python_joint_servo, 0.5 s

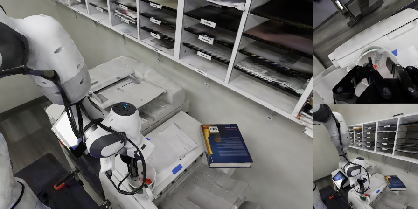R joints -17 6 0 -162 -4 169 19, 348 -105 92, -1 0 -100, 56 83 -1, 40. Camera 46 -489 864, 57 49 -65, 65 -76 0
arm.servo_j([-0.304, 0.112, -0.007, -2.824, -0.069, 2.952, 0.338])
arm.gripper.move(0.040)

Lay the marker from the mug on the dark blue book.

arm.servo_j([-0.294, 0.251, -0.028, -2.791, -0.094, 3.071, 0.354])
